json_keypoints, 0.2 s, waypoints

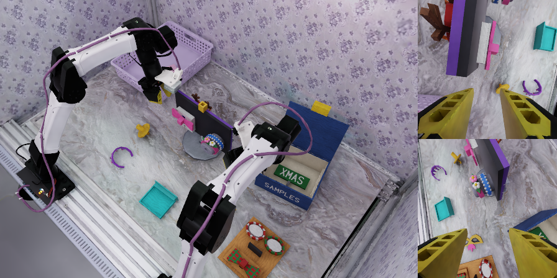R 390 -182 173, 8 56 -82, 93 -34 -14, 65. L 407 159 159, -5 -37 -93, -98 -16 12, 39. Camera -68 -481 1057, 42 38 -82, 67 -74 -1
{"right": {"points": [380.9, -249.5, 271.5, 350.7, -167.9, 178.7, 429.6, -196.3, 166.6]}, "left": {"points": [413.5, 203.9, 270.0, 378.2, 154.7, 162.3, 436.3, 164.2, 155.2]}}

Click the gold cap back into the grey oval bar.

{"right": {"points": [418.2, -220.7, 287.4, 375.7, -134.7, 203.5, 460.9, -140.7, 197.8]}, "left": {"points": [367.1, 170.1, 260.5, 340.9, 166.9, 139.6, 398.6, 183.9, 141.7]}}
